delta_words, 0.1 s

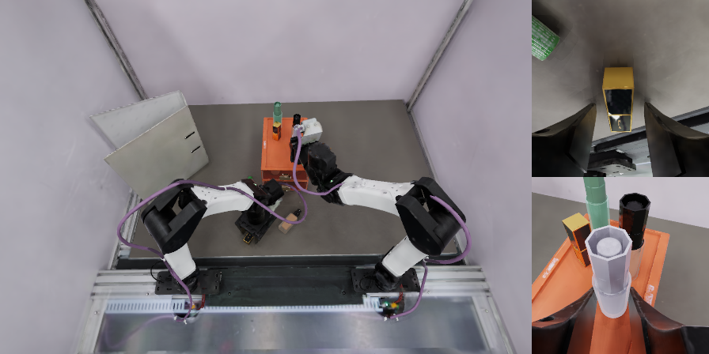R 75 728 560, -29 15 95, 96 0 29, 30. L -83 910 308, -1 100 0, 82 1 -57, 48. Camera 924, -3 86 51, 100 4 0

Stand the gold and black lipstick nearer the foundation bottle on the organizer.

R down 13 tipaway 0 close 30 L open 1
